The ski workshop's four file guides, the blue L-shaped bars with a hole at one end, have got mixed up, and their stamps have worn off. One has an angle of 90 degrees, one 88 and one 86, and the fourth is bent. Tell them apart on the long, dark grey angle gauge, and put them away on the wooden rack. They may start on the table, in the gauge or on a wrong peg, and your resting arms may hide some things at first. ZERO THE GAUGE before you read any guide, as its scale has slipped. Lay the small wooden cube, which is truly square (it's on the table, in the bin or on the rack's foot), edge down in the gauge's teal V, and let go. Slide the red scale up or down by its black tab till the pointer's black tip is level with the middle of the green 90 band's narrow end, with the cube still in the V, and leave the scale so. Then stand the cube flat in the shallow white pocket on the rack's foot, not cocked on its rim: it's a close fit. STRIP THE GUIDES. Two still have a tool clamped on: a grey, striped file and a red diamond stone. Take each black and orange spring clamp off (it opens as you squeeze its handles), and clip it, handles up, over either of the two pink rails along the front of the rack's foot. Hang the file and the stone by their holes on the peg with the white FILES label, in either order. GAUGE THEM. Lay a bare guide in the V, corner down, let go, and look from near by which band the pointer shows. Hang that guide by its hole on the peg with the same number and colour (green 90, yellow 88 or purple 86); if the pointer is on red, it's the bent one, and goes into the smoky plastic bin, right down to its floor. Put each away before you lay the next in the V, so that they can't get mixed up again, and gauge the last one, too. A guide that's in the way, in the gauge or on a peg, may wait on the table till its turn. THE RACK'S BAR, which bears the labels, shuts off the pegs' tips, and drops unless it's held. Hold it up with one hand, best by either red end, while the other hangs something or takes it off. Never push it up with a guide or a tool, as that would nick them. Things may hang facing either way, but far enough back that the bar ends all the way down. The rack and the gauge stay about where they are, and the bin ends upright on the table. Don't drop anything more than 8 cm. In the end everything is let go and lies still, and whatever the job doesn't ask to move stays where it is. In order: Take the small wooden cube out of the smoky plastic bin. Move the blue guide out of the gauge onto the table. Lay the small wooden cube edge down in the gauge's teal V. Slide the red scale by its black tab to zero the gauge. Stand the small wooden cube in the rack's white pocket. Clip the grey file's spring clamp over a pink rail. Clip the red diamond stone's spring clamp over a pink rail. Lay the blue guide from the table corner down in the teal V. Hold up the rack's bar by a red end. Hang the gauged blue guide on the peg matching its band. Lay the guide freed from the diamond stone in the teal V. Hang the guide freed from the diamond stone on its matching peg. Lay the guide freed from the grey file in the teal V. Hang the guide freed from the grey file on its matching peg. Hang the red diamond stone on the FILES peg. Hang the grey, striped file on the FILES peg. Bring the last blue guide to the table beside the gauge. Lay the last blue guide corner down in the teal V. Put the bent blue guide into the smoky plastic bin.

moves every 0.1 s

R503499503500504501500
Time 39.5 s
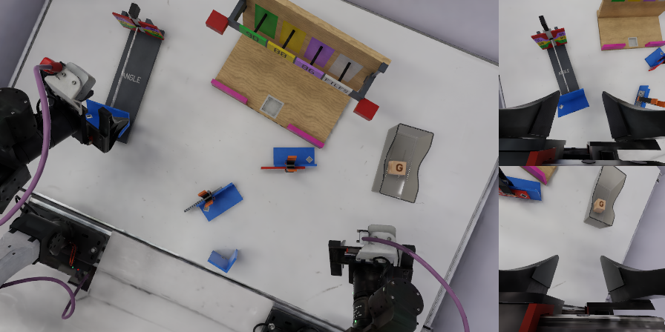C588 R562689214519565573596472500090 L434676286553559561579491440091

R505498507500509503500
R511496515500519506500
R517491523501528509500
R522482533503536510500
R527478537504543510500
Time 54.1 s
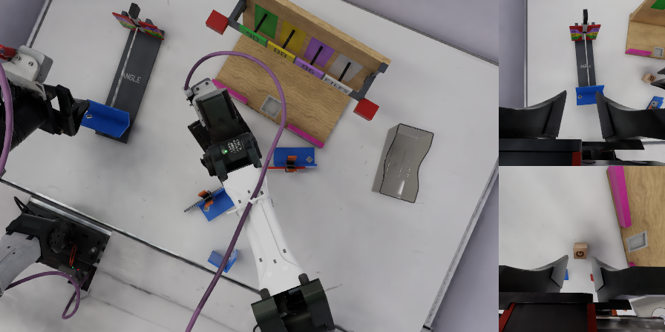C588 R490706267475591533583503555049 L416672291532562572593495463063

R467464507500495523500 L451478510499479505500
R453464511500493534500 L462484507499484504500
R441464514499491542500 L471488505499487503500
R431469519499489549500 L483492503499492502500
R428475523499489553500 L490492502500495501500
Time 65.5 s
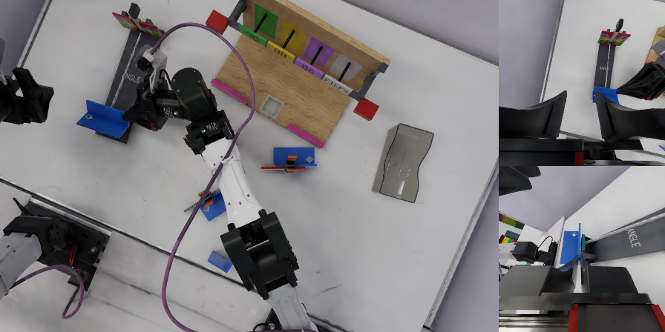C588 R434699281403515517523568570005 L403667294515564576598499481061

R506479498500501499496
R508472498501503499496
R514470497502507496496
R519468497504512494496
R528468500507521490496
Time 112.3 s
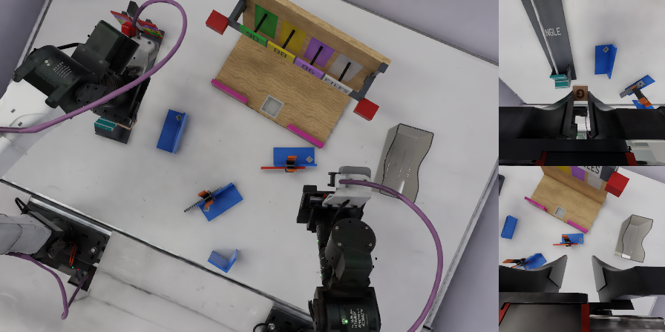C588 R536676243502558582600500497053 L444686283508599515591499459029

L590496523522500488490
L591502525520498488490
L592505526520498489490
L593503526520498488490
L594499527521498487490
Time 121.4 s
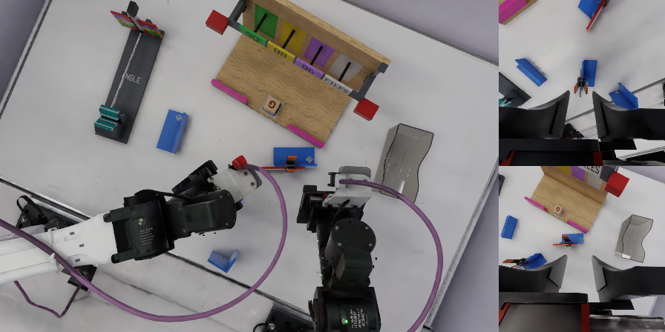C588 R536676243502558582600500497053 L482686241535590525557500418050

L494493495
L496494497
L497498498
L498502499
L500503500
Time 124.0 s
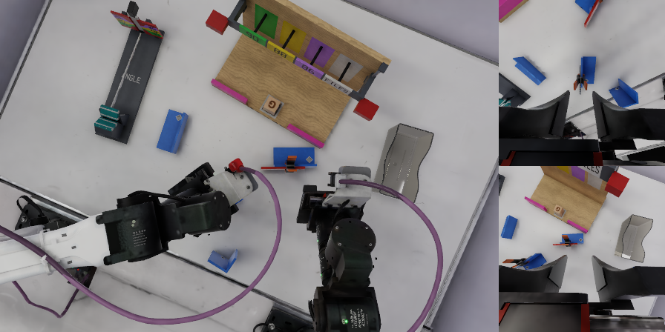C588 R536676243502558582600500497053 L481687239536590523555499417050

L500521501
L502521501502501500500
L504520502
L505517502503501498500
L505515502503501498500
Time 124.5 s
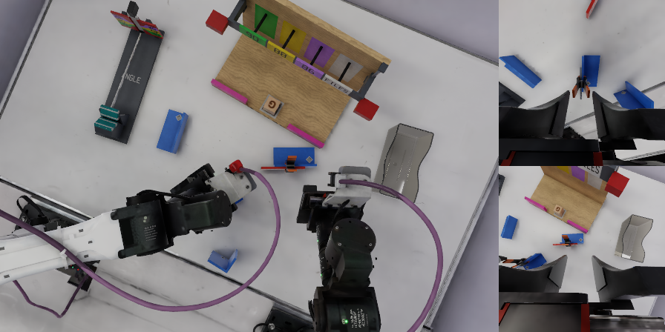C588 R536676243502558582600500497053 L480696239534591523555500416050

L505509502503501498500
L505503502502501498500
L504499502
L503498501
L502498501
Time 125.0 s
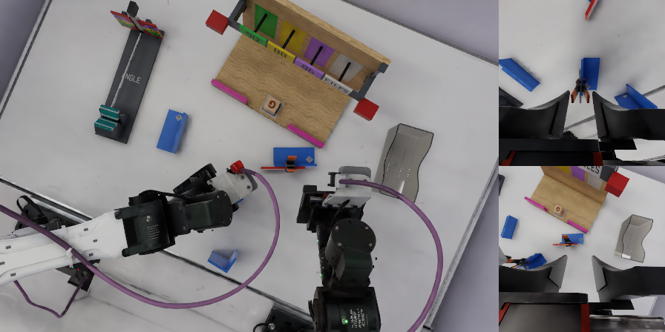C588 R536676243502558582600500497053 L481697240536590524555500416050

hold
hold
L500499500501500500460
L500499500501500500460
L501499500501500500462
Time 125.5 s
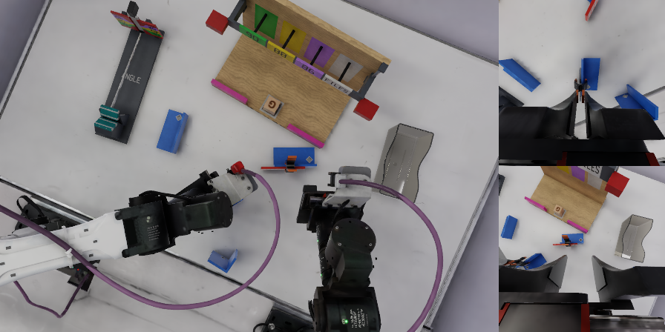C588 R536676243502558582600500497053 L481697240536590524554501416016

L500499500500500500485
L500499500500500500486
L500499500500500500486
L500499500500500500486
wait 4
L500489500
L500480500
L500471500
L502464501
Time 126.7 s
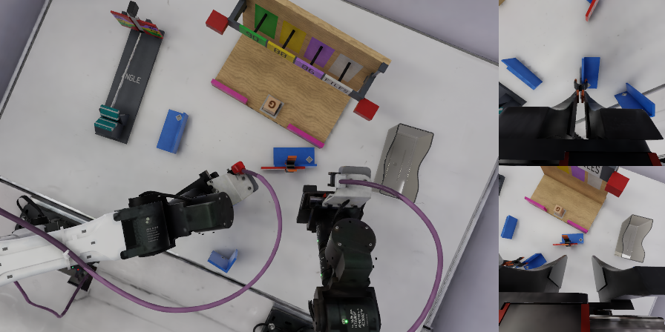C588 R536676243502558582600500497053 L481694240535590524554502416015

L501465503500501498490
L498469505501503499490
L497476511501506498490
L497481516501509498490
L499486530501515497490
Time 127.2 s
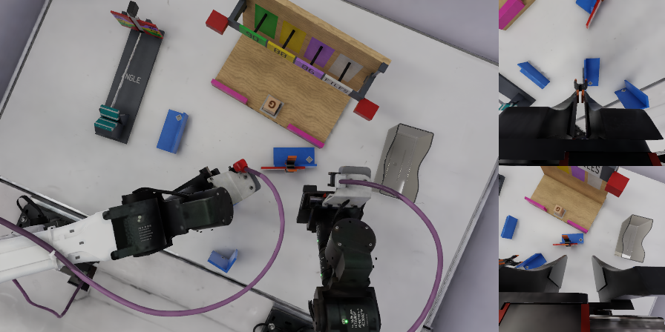C588 R536676243502558582600500497053 L481688243536590524549504413015

L501488541502521496490
L505489558503533493490
L511490571504542491490
L515492580505550490490
L518496582506555490490
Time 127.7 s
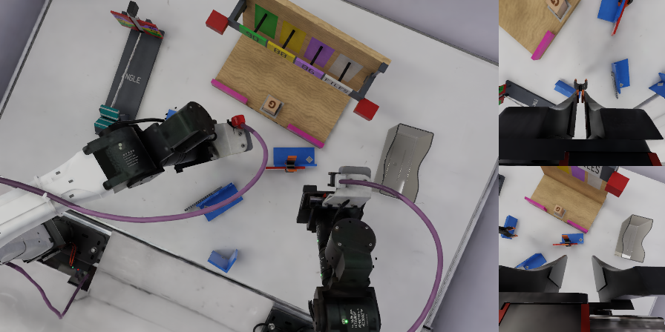C588 R536676243502558582600500497053 L479688270543589514520506402015

L518498575505557490490
L515498567505556490490
L512497552503551491490
L508497540501545493490
L505497523499537494490
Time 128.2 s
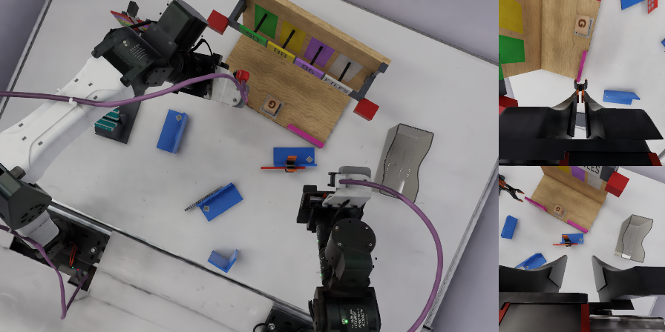C588 R536676243502558582600500497053 L483689300551586496468515407015

L503497512497529495490
L499498498495520496490
L499496491494512497490
L499496488494507497490
L501495489494504496490
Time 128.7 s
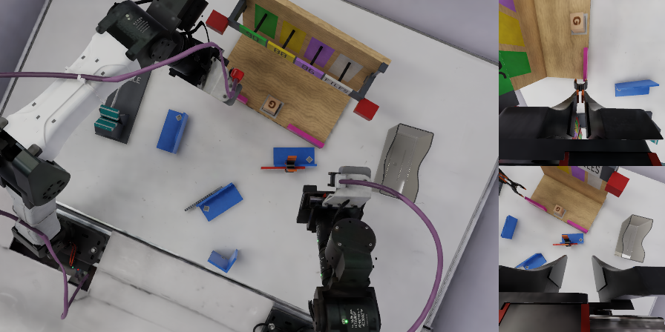C588 R536676243502558582600500497053 L483689303550586487450516415015

L503494492494503496490
L503494492494502496490
L502495494495501496490
L501498495496500497490
L500501497497500499490
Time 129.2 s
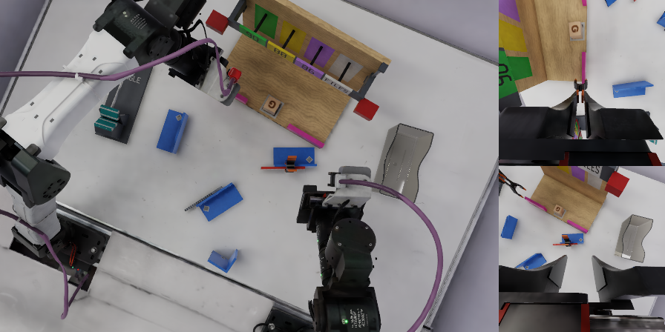C588 R536676243502558582600500497053 L483688301553583483449514415015

L499501498
L499502499
L500502500
hold
hold
hold
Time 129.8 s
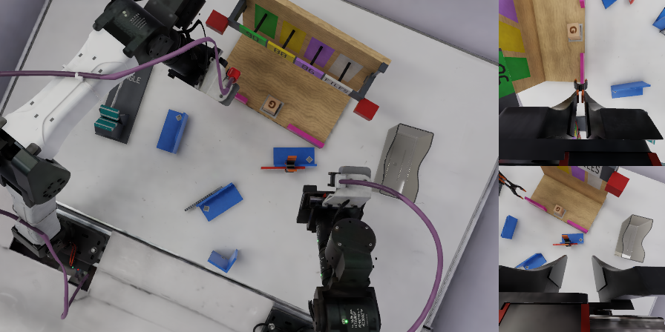C588 R536676243502558582600500497053 L483688301552583481449513415015

hold
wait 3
L500506502
L500512502
L500519502
L498526501
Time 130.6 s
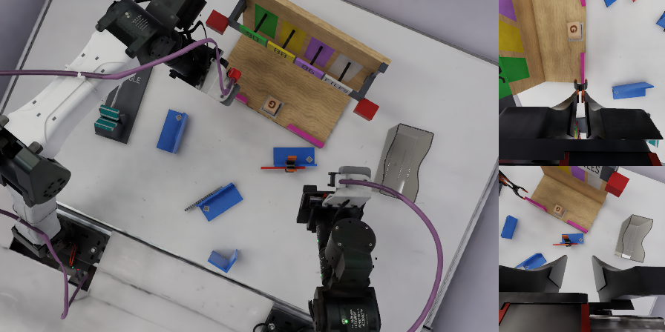C588 R536676243502558582600500497053 L483690301553583481449513415015

L498528501
L499526502
L499518503
L499512503
L499507503
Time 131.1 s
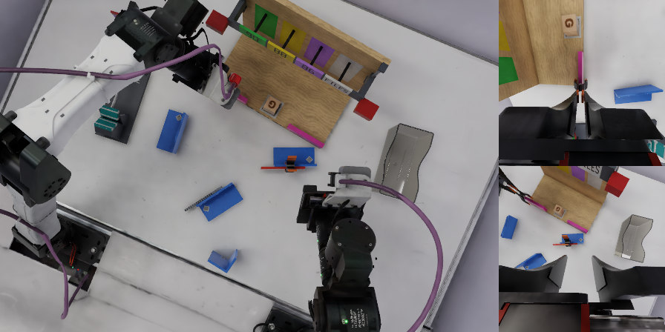C588 R536676243502558582600500497053 L484696301553583481449513415015

L498505502
L497506501
L497506500
L498504500
hold
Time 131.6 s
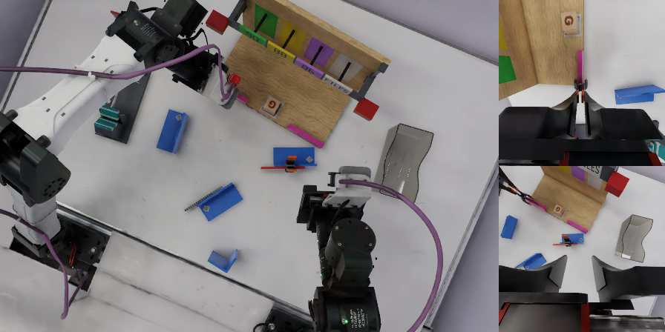C588 R536676243502558582600500497053 L483698301553583481449513415015

hold
hold
L499500500500500500538
L499500500500500500538
L499500500500500500533
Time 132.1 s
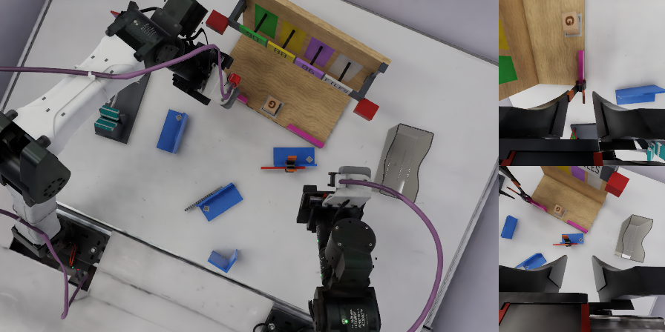C588 R536676243502558582600500497053 L483698301553583482449514415051

hold
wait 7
R498502501499495499500 L500492499
R496503503498489497500 L500483499
R493506505495479495500 L500472500
R491508507493472493500 L501460500
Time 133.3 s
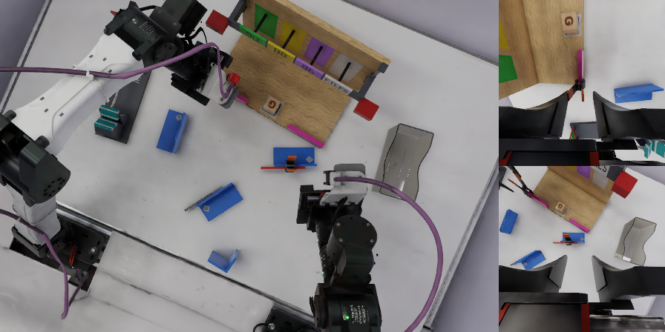C588 R535677244496560580600498506053 L483695301552583481449513415052

R488508508492463491500 L501459500
R484508508491456489500 L500466498
R481509506490452489500 L498480497
R480511504489449489500 L498489497
R480513501488448489500 L499494498
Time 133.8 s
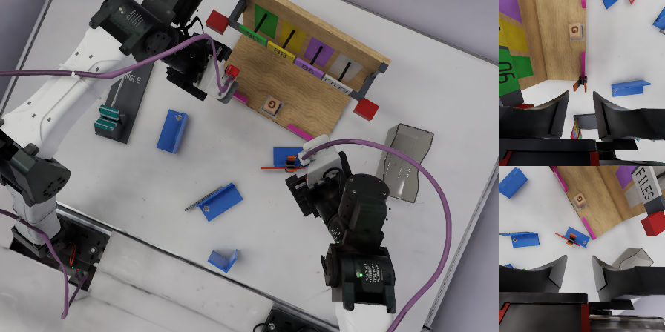C588 R533680250470570564585489552053 L483686301553583481449513415052

R480514498488448489500 L500495500
R481515495487448490500 L502495501
R480515492486448490500 L502495502
R481514490486450491500 L502497501
R478514487486452492500
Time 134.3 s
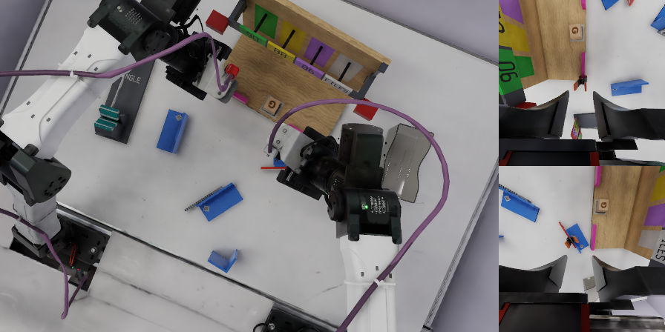C588 R531684256455583533543488589053 L483685301553583481449513415052

R480512484486458494500
R483510482487464495500
R487507482488471497500
R489506482489475497500
R492504482491482498500
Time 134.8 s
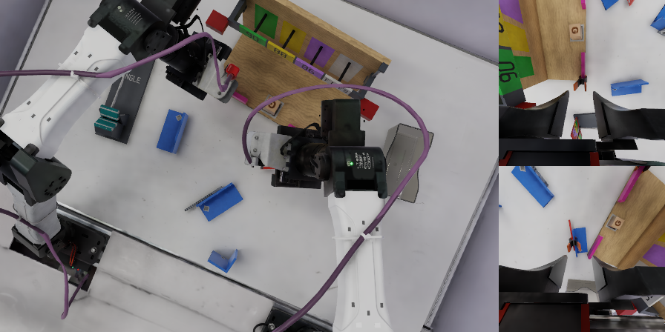C588 R527686258453588510508493599053 L483685301552583481449513415052

R494504482492488499500
R496503482493493499500
R497502485493495500500
R497502487494496500500
R496502487494497500500
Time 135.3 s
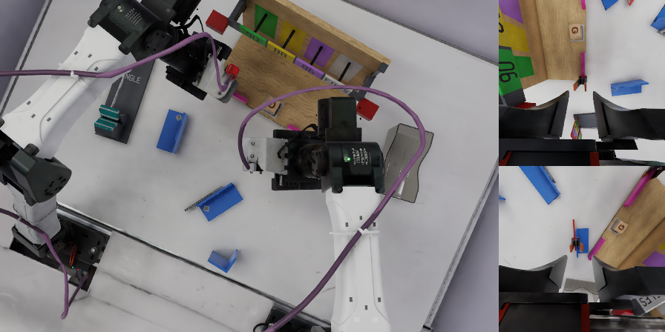C588 R527686257453588505501496600053 L483685301552583481449513415052

R496502489495497500500
R497502492496498500500
R499501495
hold
hold
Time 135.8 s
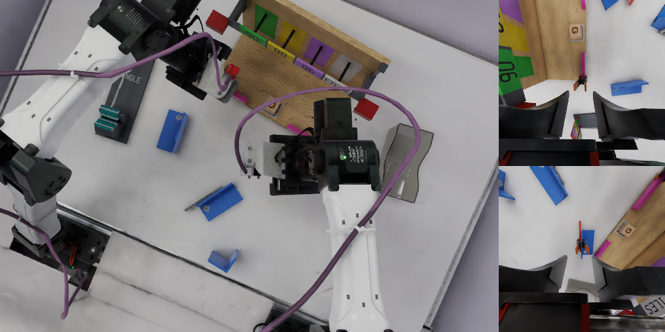C588 R526687254453588499499500600053 L483685301552583481449513415052

hold
R501499502
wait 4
R500505502497501500500
R500510504493501500500
R500518504491501500500
R500524500489502500500
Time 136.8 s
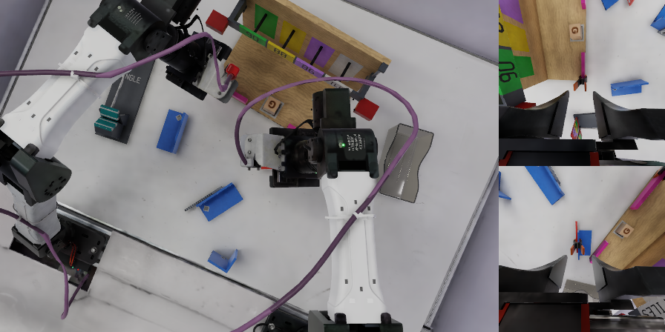C588 R526690257453588496499503600053 L483685301552583481449513415052

R500526494491501500500
R500523494495501500500
R500520496
R500522497
R500516499
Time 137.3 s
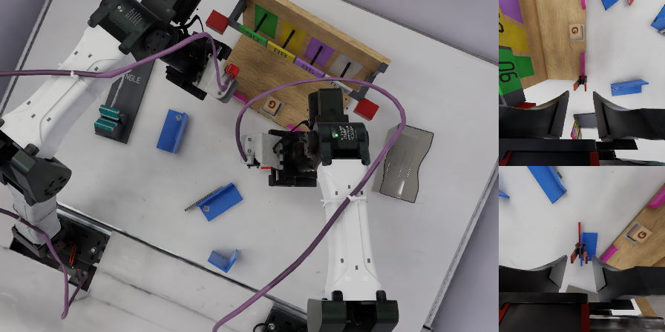C588 R526697255453588491499510600053 L483685301552583481449513415052

R500511501
R500507500
R500506499
R500506498
R500506497
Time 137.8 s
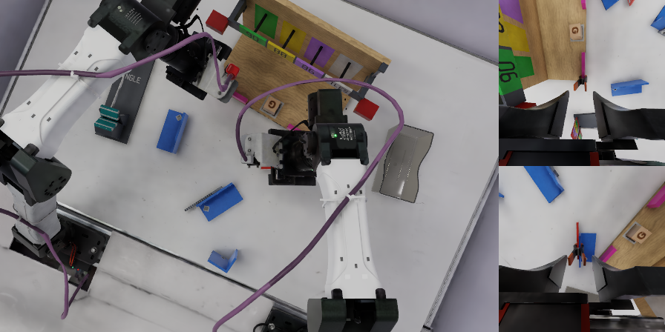C588 R526699256453588492499508600053 L483685301553583481449513415052

R500504497
R500502498
hold
hold
R500499499499501500460
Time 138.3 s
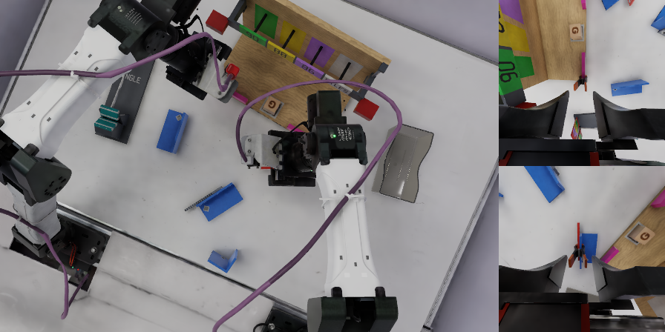C588 R526700255453588491499509600048 L483685301553583481449513415052

R500499500499501500460
R500499500499501500460
R500499500500501500482
R500499500500501500483
R500499500500500500484
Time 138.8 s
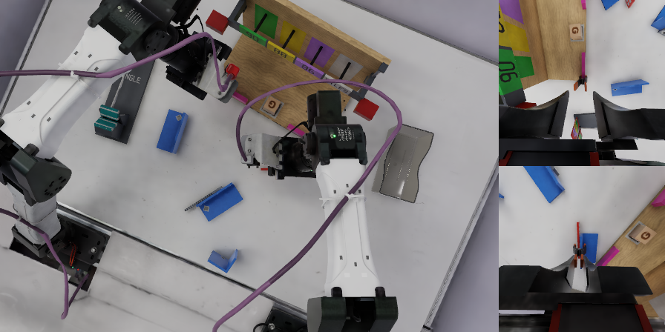C588 R526700255453588491500510600016 L483685301553583481449513415052

R500499500500500500484
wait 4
R500490500
R500482500
R500473500
R500469498
R502472496499501501490
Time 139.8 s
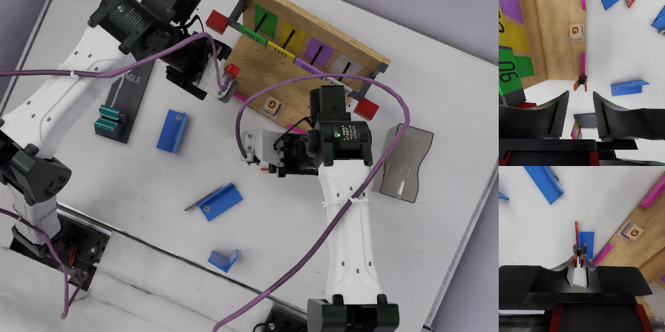C588 R526693257453588493500507600016 L483685301553583481449513415052

R503477495498502501490
R507484498499506502490
R509488501500509502490
R516494507501514504490
R520495512503518505490
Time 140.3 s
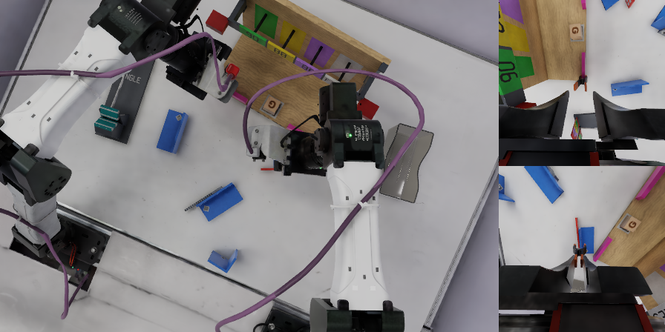C588 R529689257453588496508509599016 L483685301553583481449513415052

R525497520507524507490
R529499526509529508490
R528499527510529508490
R525493530513528507490
R518488528513522506490
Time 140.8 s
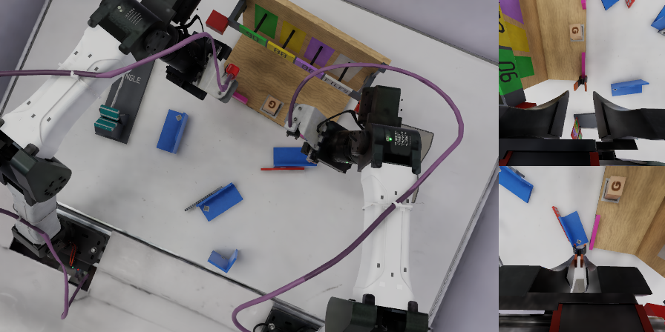C588 R541694261451586514539508592016 L483685301553583481449513415052

R511486524513518506490
R505484519511511505490
R501486513509506504490
R499485510508503503490
R498485508507501502490
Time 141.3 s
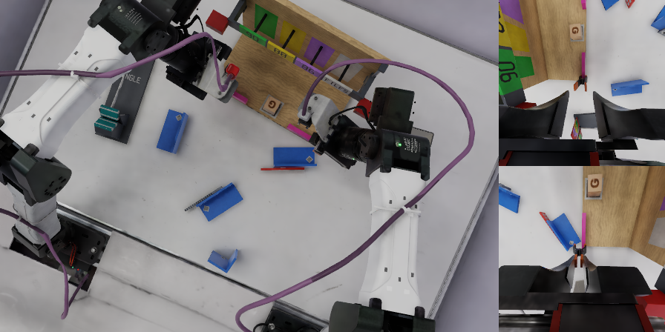C588 R543694265451584524550505587016 L483685301553583481449513415052

R498486507507501502490
R498486506506501502490
R498487505506500502490
R499490504504500501490
R500496502
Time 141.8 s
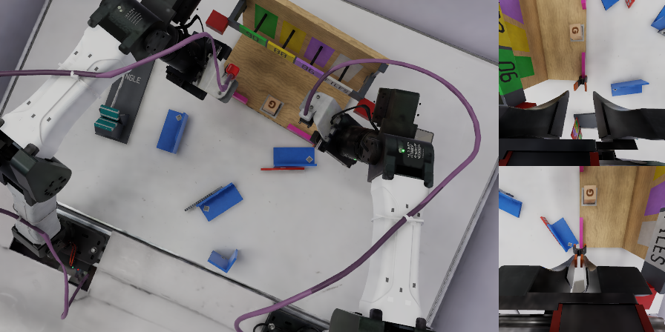C588 R542690266450581529550500586016 L483685301553583481449513415052

hold
R501504500
R501504499
R501504499
R501503499
R500503500
R500503500
R500503500
R500503500
R500503500
R500503500
R500502500
R500502500
R500502500
R500502500
R500502500
R502509501499500501490
R504515502498500502490
R504520502
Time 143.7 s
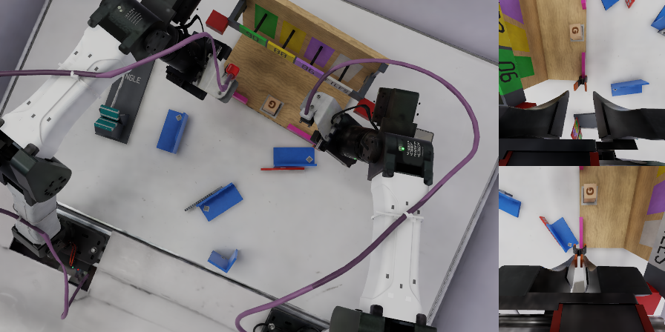C588 R543693266449582528551502586016 L483685301553583481449513415052

R503522502
R501521502
R499520502
R500513504503499501490
R500508504503499501490
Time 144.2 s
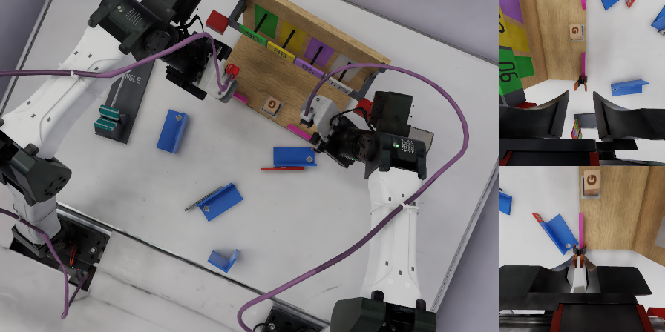C588 R544700266449582527551504586015 L483685301553583481449513415052

R500503504
R499502503
R499502501
R499502501
hold
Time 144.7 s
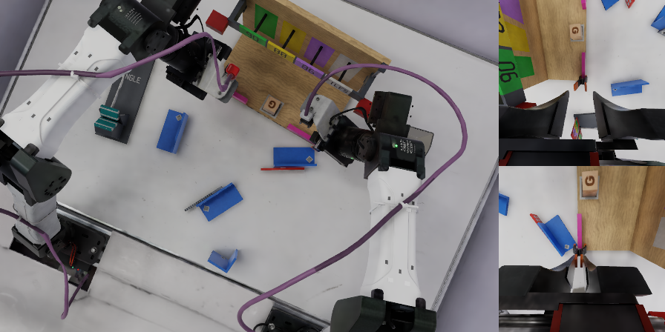C588 R544700267449581528551503586015 L483685301553583481449513415052

hold
R500500500501499500537
R500500500500499500537
R500500500500500500532
hold
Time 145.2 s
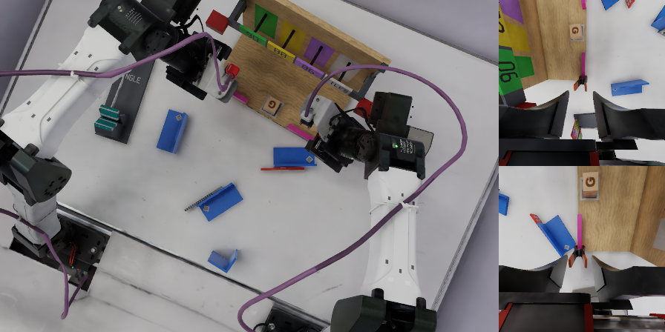C588 R543701267448581528550502586051 L483685301553583481449513415052

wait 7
R500489500 L498500497498495502500
R500480500 L496500494497490503500
R498466496 L491500487495480506500
R496456492 L486500482493471509500
R495457485498506507500 L483494476493463512500
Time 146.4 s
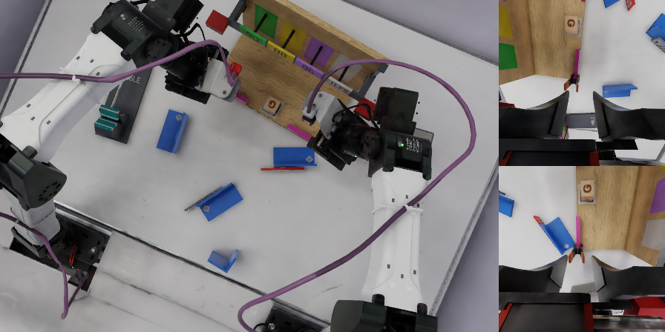C588 R544695268448581528550502586051 L480688297549585483463503407052

R494457481498511514500 L484487477495458512500
R496458480498520524500 L482490476494454514500
R498460481498526531500 L480495477493451515500
R497465482497530536500 L478502477492449516500
R496467489499531538500 L476507476492449516500
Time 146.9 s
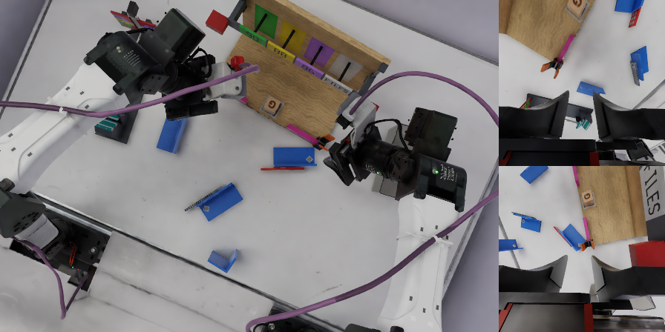C588 R544686260437566540568523569051 L475687287539592495512490401052

R494466495501531540500 L476510475492449516500
R496464500502531540500 L476511475493449516500
R500463506504531540500 L477513476494449516495
R504463510505532539500 L476517475494449516495
R508465514505532539500 L477518475494451516487
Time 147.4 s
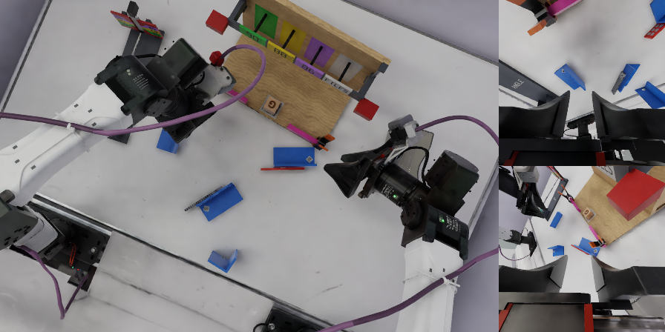C588 R543683255436538566572560535051 L467694277520598499565486425047

R512465518506532538500 L478517476495454515490
R517464524507532538500 L481513480496460513489
R521465526507533538500 L482511482497465512495
R524466528507534539508 L485507486499472510500
R529470530506537539508 L486505488500478509500
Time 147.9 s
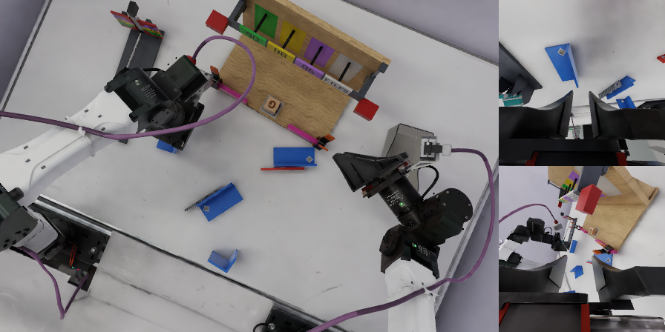C588 R545679260452515586548587511056 L462700270508600496591491460035

R533477531505538539515 L488501491501485507500
R535480529504538538510 L490498494502491506500
R532478526506534532510 L490497497502495505500
R528476522507531527500 L490497497503497504500
R523479517507525520500 L490497497503498504500
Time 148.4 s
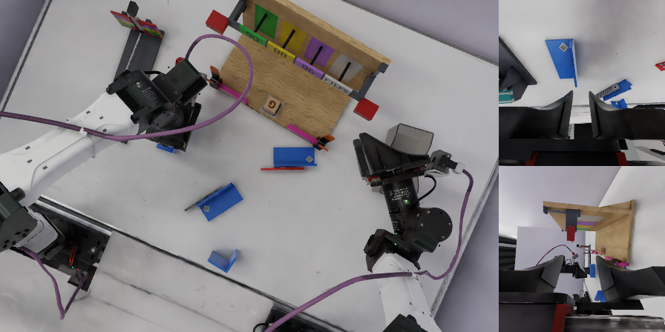C588 R554677269484505599511599497071 L462701269506600496595493468035

R516484514506520516500 L490497497503499504500
R512486510505514510500 L492497498502499504500
R509489507504510506500 L494498499501500503500
R506491504504507503500 L495500499
R504492503504506501500 L497501500
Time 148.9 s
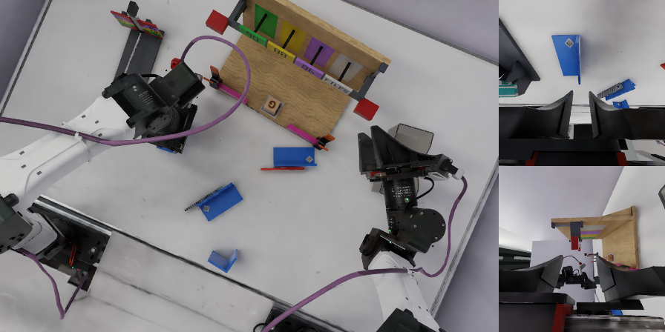C588 R557675271494503600500600497071 L460700268503600499595497469035

R502492503504505500500
R502493502504505499500
R501494502503504499500
R501496501502503499500
R501497501
